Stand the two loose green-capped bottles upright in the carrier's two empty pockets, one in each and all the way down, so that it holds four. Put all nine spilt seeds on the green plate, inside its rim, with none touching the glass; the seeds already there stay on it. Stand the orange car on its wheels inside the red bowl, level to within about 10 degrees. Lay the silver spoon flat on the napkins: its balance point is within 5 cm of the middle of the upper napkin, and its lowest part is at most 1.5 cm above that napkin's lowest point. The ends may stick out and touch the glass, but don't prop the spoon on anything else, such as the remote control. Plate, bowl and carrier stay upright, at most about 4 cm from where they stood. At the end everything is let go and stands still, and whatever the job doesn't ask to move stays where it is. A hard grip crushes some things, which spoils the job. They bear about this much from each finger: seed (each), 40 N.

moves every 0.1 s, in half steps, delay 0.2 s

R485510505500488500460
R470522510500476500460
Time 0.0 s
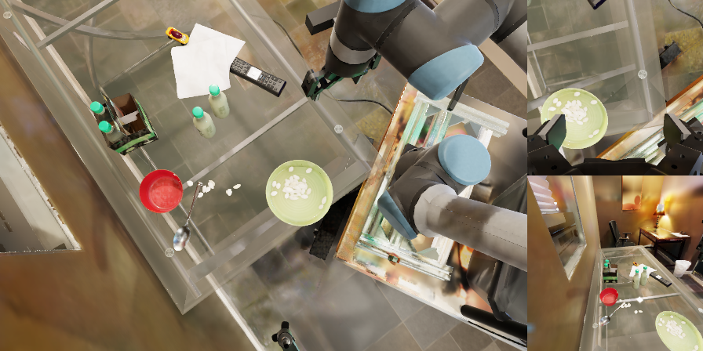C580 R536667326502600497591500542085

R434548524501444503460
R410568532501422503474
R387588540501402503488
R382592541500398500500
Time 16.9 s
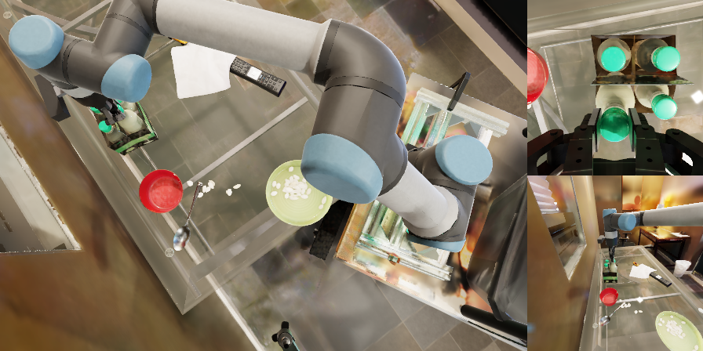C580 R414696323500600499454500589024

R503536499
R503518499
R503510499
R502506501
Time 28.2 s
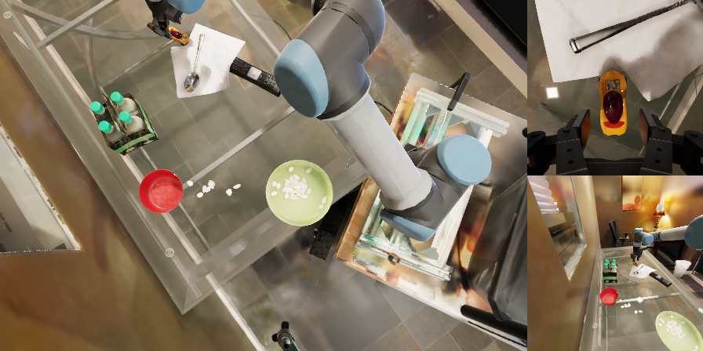C580 R433731401499600500452500413044

hold
R503512499500494500500
R504524500500488500500
R504540500499490497500
R503550502499494497500
R503544499
R501530498
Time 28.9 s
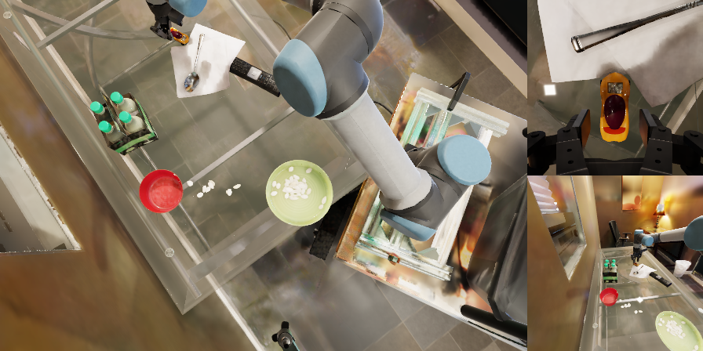C580 R433737401500600500456500410044

R501514498
R501508498
R501504498
R501504498
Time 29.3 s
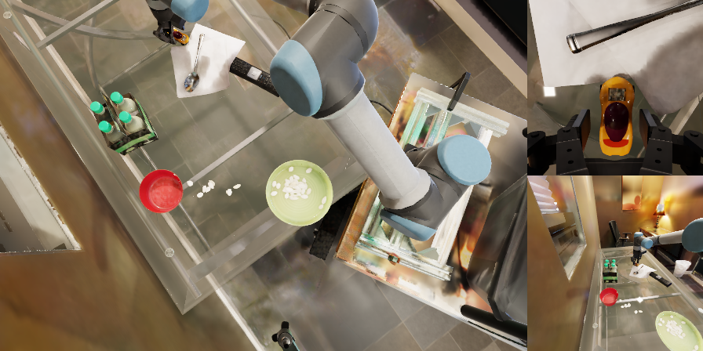C580 R433740401500600500457500410044

hold
hold
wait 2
R501500498500500500460
R501500498500500500460
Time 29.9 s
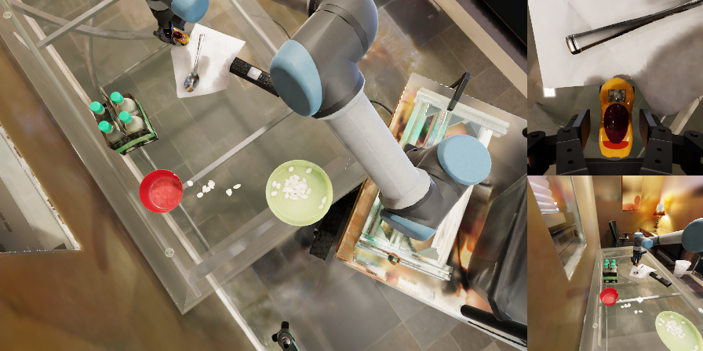C580 R433740401500600500457500410044

R500500500500500500460
R497496501500500500470
R498498499500500500473
R500498500500500500473
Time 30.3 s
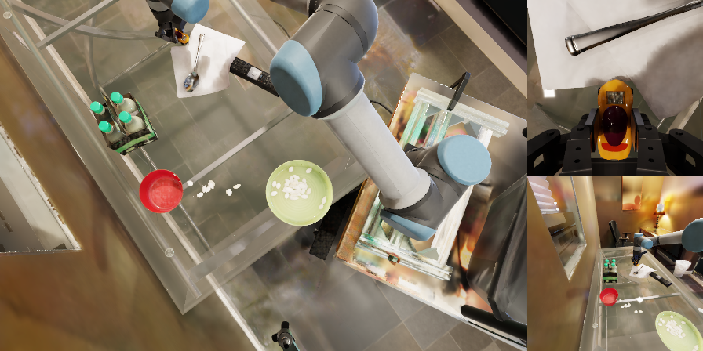C580 R433741401501600500457500410027

R501486498502500501473
R499468497
R512454465500492500490
R522448432499486502490
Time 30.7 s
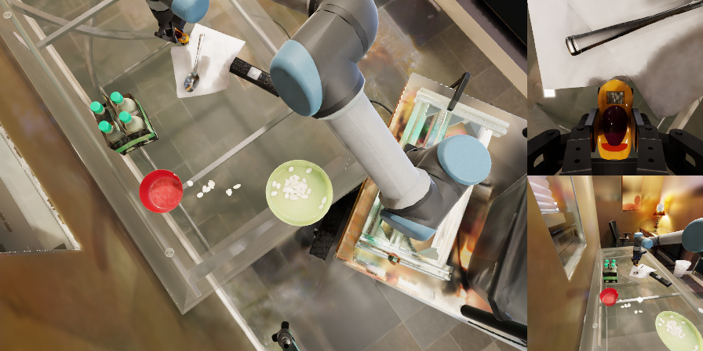C580 R434740401500600500457500410027

R534448390499478502490
R533452371501478503490
R530460357500476500490
R524466356502476501490
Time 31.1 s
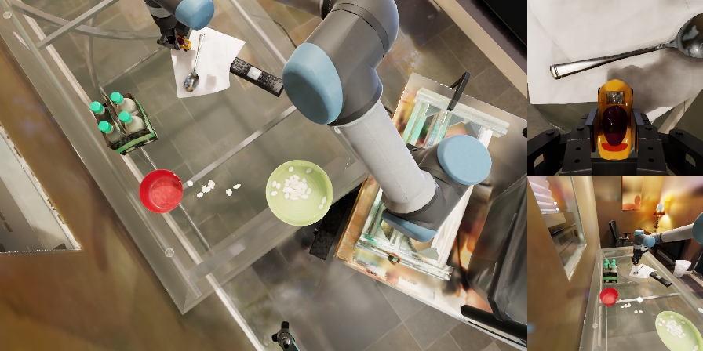C580 R438732388500600500465500406027

R513470354500476500490
R508474351502476501490
R496476351500476500490
R492480350502476501490
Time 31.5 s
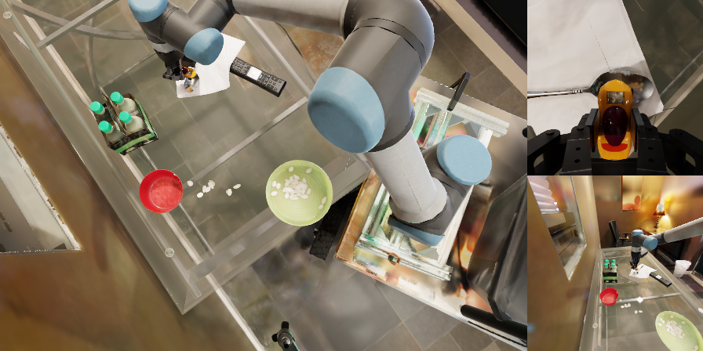C580 R442727359501600500481500402027

R482482351500476500490
R480486350499476502490
R474488354499474502490
R472490352499476502490
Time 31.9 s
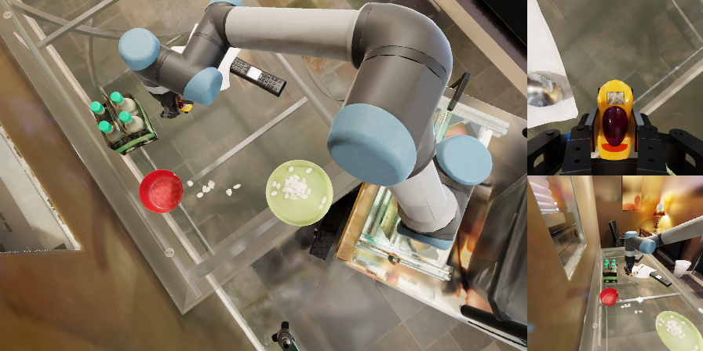C580 R440724336500600500494500400027

R468492352500476500490
R468494352500476500490
R470498360500478500490
R474502368500482500490
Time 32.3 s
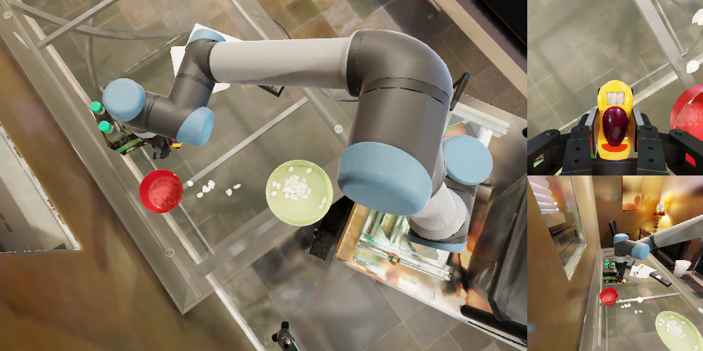C580 R435723306500600500511500401027

R482504391500490500490
R487506408
R493506442
R496504460
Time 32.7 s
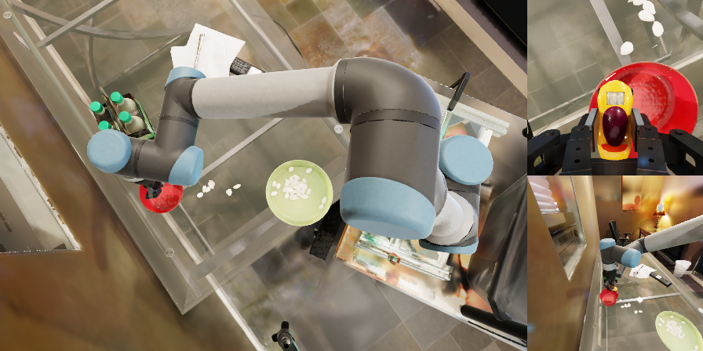C580 R431724287500600500519500402027

R499502483
R498500492
hold
hold
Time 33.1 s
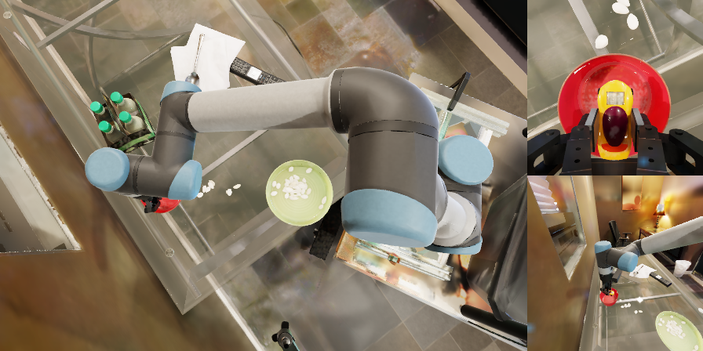C580 R431724280500600500519500402027

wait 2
R498518499
R497538501
R497566501
R500580500
R502568501
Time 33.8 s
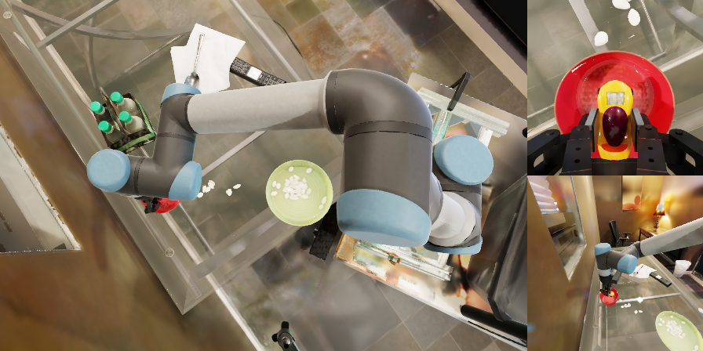C580 R430728280500600500519500402027

R504548500
R504522500
R504512500
R502504501
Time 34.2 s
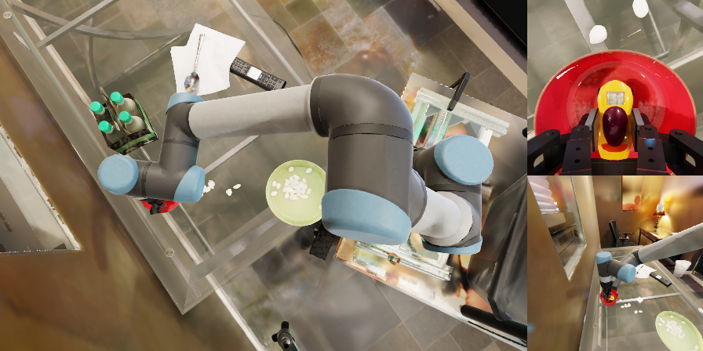C580 R430738280500600500519500402027

R502504501
R502504501
hold
hold
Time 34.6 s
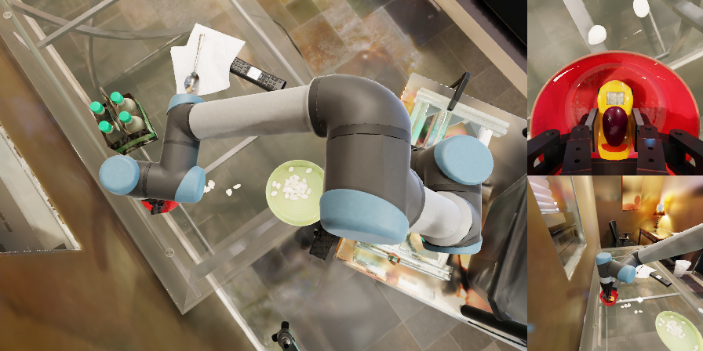C580 R430739280500600500519500402027

R502500501500500500514
R502500501500500500507
R502484501500500500507
R500464500
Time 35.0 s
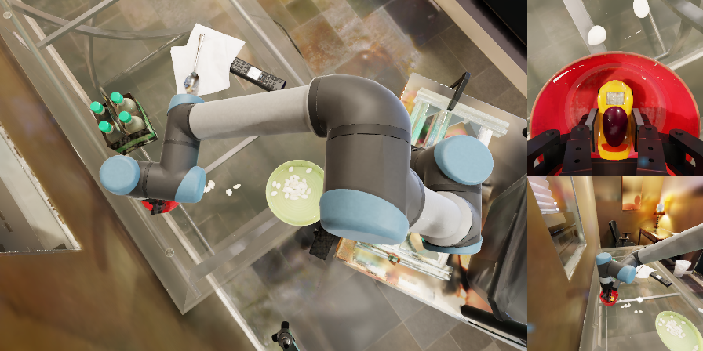C580 R430739280500600500519500402030

R511428504
R522402511500502500500
R546388521502504501500
R561390527
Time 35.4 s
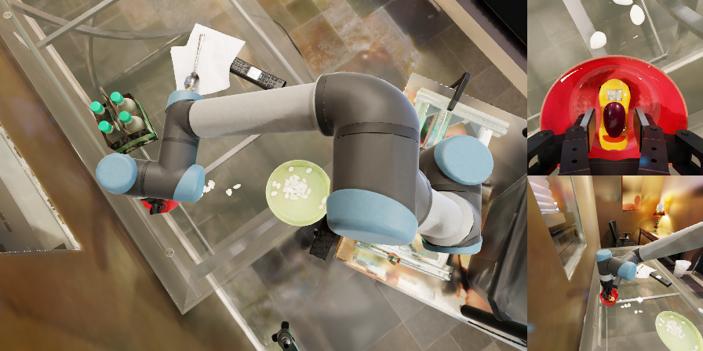C580 R432733281501600500519500402034

R571434529
R569474530499502502500
R554548523
R538584518499504502500
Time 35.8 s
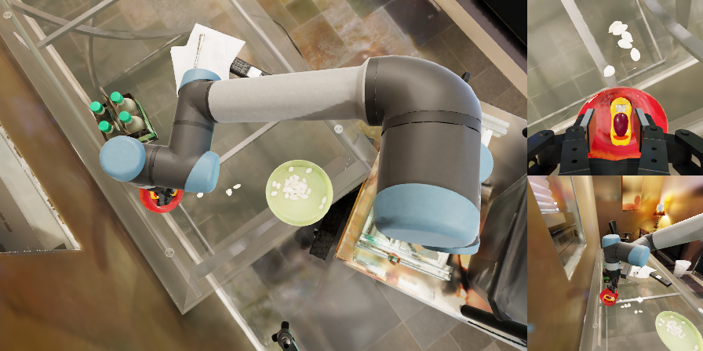C580 R444718285501600500517500402034

R518600509
R510586506
R503560502
R503542502
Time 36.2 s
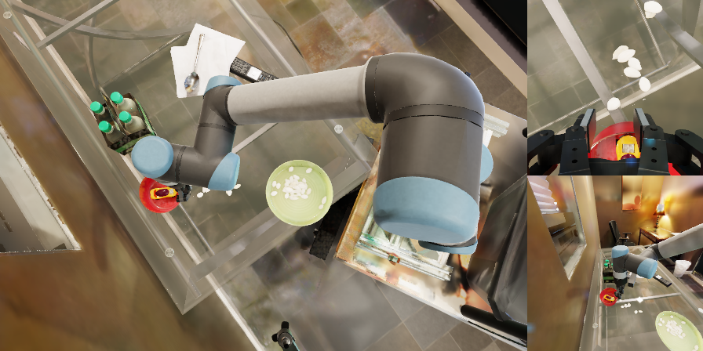C580 R448731288500600500516500401034

R502518501
R501508503
hold
hold
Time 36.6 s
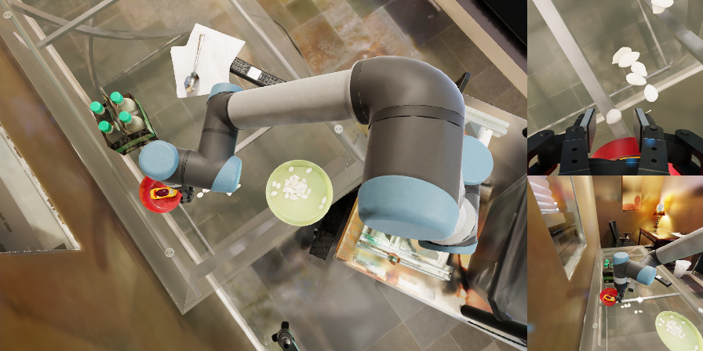C580 R449738288500600500516500401034

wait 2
R500504500500502500491
R500506500500502500491
R500512500500500500491
R500514500
R500516500
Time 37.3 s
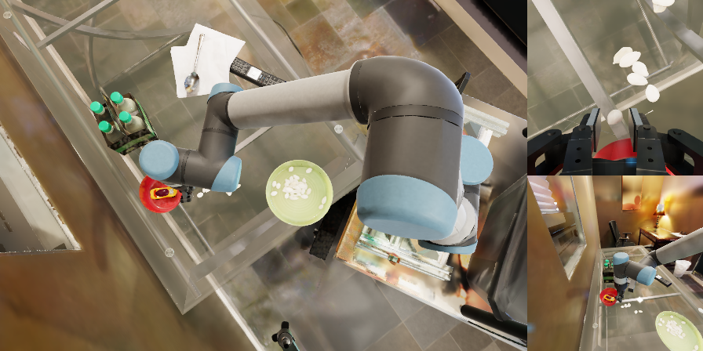C580 R449739288500600500515500401025

R500514500
R501510498
R503506499
hold
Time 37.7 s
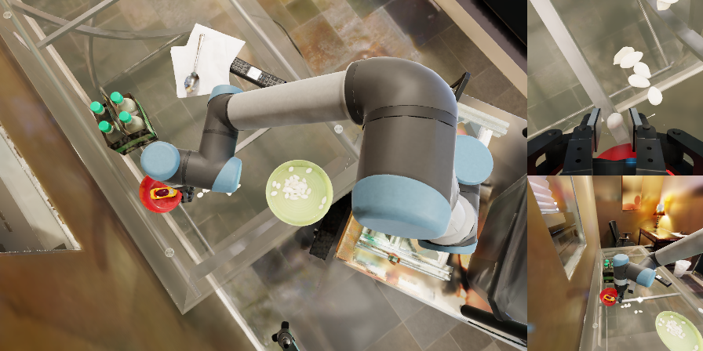C580 R449741288500600500516500401025

hold
hold
hold
R498500499500500500489
R498500499500500500489
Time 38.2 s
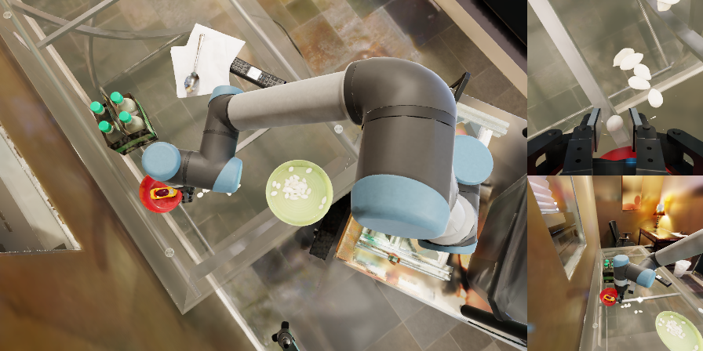C580 R449741288500600500516500401025

R500500500500500500489
hold
hold
hold
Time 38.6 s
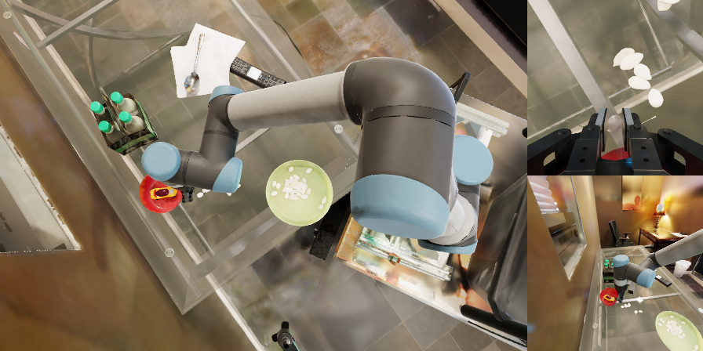C580 R449741288500600500515500401014

R503484499
R507472500
R545458503
R582454507
R620458509
R630464506
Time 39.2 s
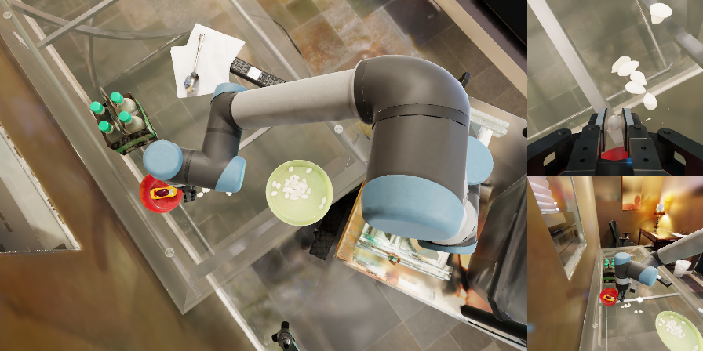C580 R453737288500600500516500401014

R638478496
R637482489
R639492479
R637496470
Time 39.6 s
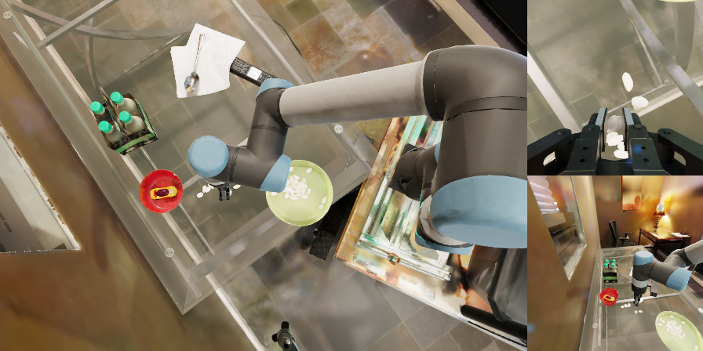C580 R480732288500600500516500401014

R625506463
R614510461
R588520467
R568526473
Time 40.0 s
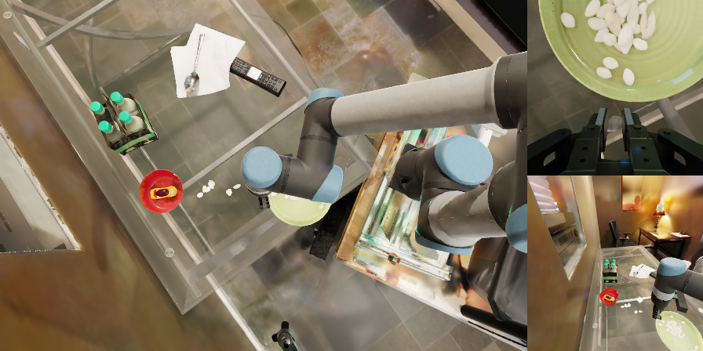C580 R501732283500600500515500401014

R533528485
R517524491
R501514498
R501506498
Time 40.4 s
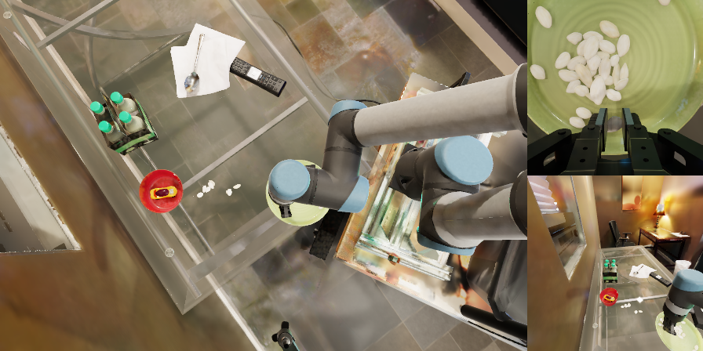C580 R512737278500600500515500401014

hold
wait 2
R500500500500500500508
R500500500500500500508
R496486500500498500508
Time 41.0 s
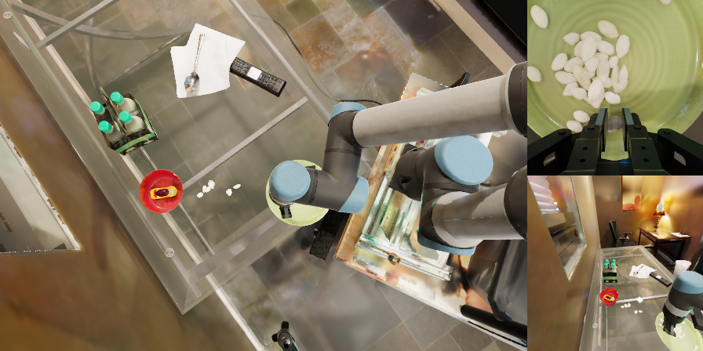C580 R512738278500600500515500401014

R491470499500496500500
R448460501500486500500
R410462502500478500500
R370480503500470500500
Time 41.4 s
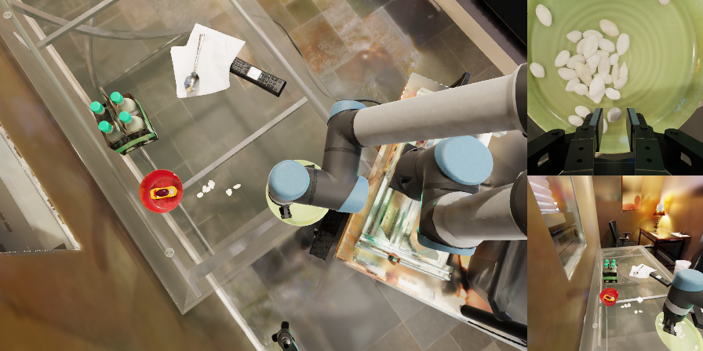C580 R510734278500600500518500402022

R361494503500468500500
R354510503500468500500
R354514503500468500500
R363522502500470500500
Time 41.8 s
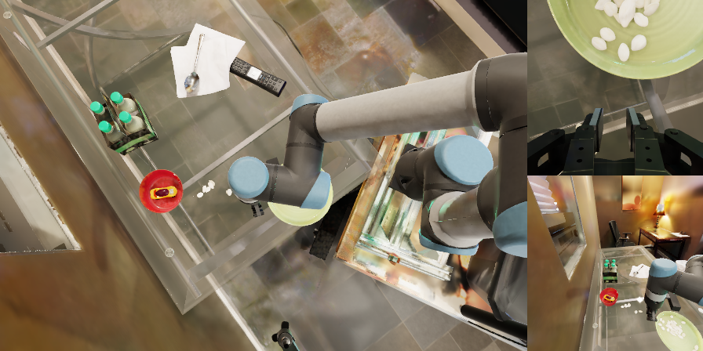C580 R489732279500600500534500406022

R372524503500470500500
R397524501500480500500
R415520502500486500500
R446514500
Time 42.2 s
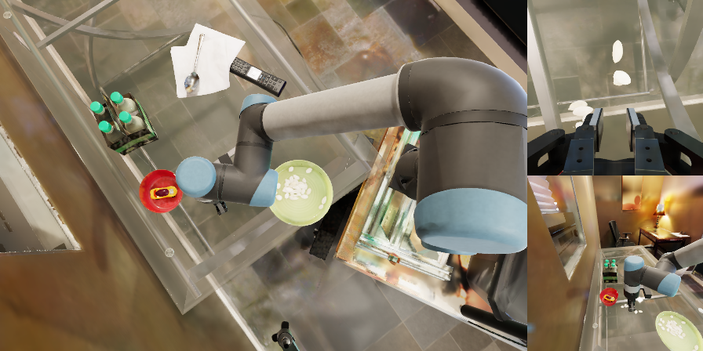C580 R463736279500600500552500415022

R462510501
R485506498
R491504499
hold
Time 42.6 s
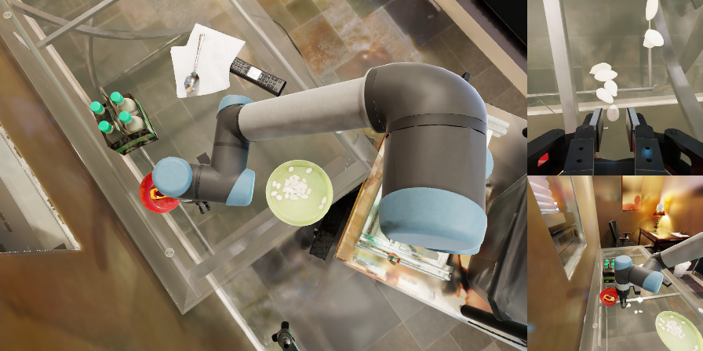C580 R455737279500600500554500416022

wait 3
R500510500500496500500
R502518501500492500500
R502520501500494500500
R502518501
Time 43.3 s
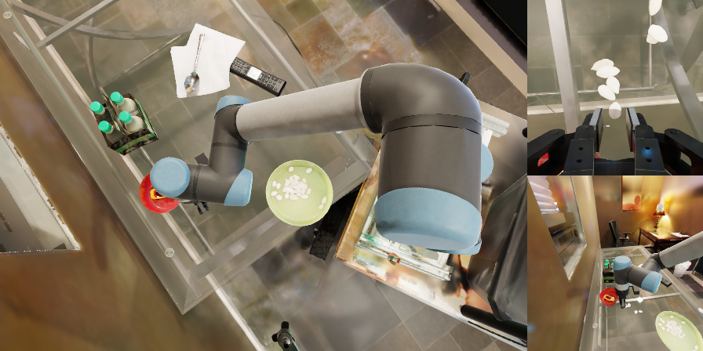C580 R455738279500600500555500417022

R502512501
R503508499
R503504499
R503504499
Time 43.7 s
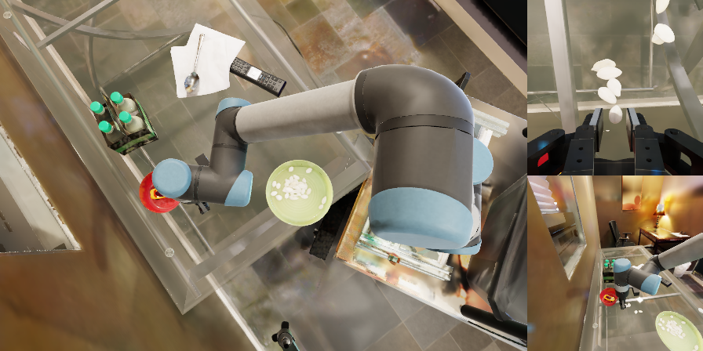C580 R455741279500600500557500418022

R502504501
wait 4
R502500501500500500489
R502500501500500500489
R500500500500500500489
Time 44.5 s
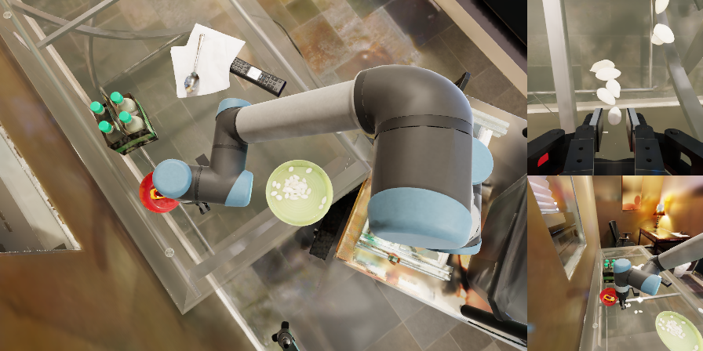C580 R455741279500600500557500418022

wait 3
R504486500
R510472499
R553458497
R591452492
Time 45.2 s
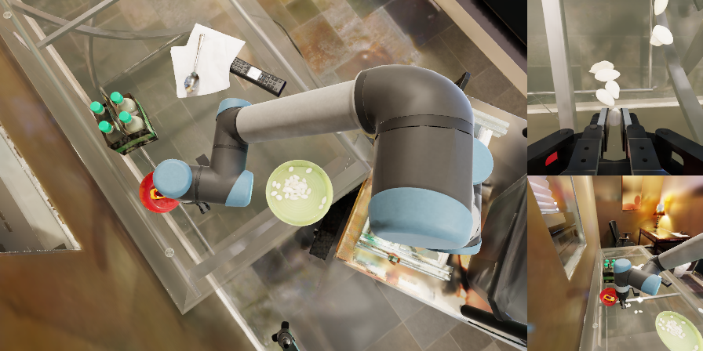C580 R455741279500600500557500418011

R633454489
R641458487
R651472486
R651478486
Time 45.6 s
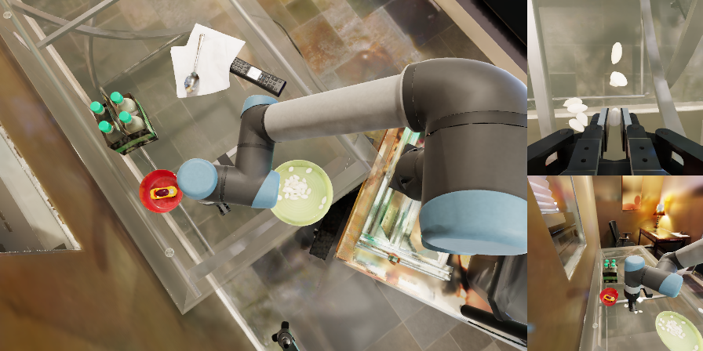C580 R472733278500600500557500418011

R645494487
R640502489
R608524491
R581536493
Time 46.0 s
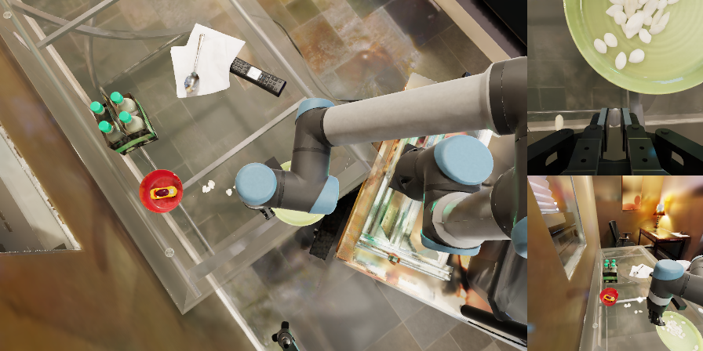C580 R499731275500600500557500418011

R540540496
R519534500
R502518501
R502508501
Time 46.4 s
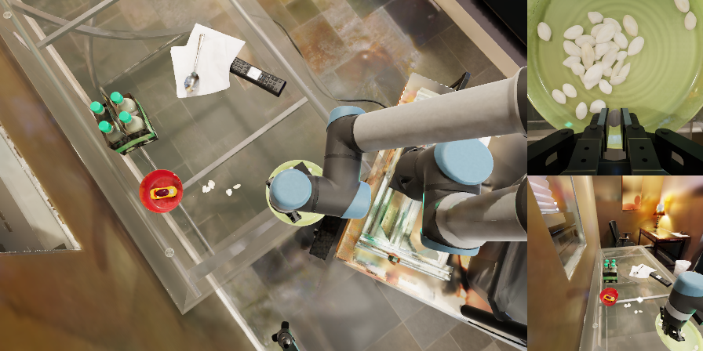C580 R513736274500600500557500418011

hold
hold
R501500498500500500518
R500500500500500500518
